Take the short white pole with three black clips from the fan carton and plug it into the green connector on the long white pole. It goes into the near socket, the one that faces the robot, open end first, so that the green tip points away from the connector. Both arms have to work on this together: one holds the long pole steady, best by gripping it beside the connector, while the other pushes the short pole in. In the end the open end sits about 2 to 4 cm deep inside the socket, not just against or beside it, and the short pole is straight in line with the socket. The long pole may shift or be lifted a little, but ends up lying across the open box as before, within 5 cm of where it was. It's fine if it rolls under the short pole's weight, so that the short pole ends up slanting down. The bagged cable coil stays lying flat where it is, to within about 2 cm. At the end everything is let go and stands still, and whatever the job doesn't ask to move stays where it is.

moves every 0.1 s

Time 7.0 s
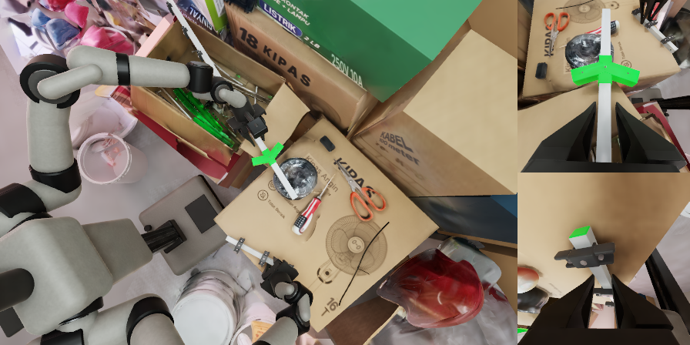C584 R515711203482593531431511429024e483596182 L504688296537570439415499448026e404617311

R501501499499500499489 L500499500500500500486
R500501498499500500494 L500499500500500500494
R500500498499500500495 L500499501
R499501497
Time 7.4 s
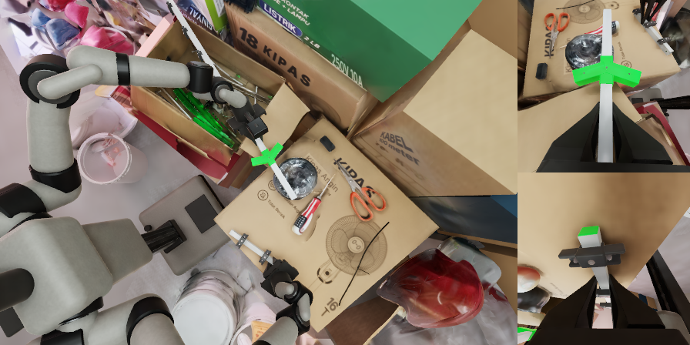C584 R515711204483593531431511428019e483596182 L505687296537570439415499448017e404617311

R499501498
hold
R500500499500500500482 L500500501500500500483
R500500499500500500482 L500500501500500500483
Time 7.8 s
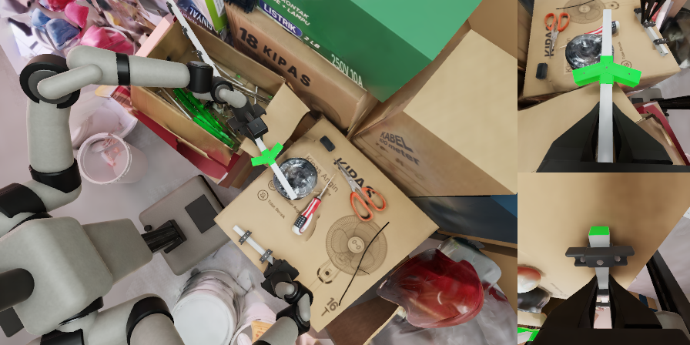C584 R515711203483593531431511429015e483596182 L505687296537570439415499448017e404617311

R499500500500500500485 L500500500500500500484
R499501500500500500486 L500500500
R499500500500500500486
hold
R500498500
R500495500501501500490
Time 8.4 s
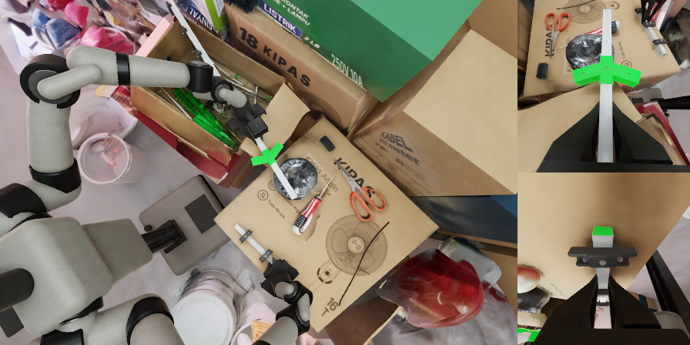C584 R515711203483594531431511428015e483596182 L505687296537570439415500447017e404617311

R499488500504504501490
R500484500506505501490
R502483503507505500490
R501488504505503500490
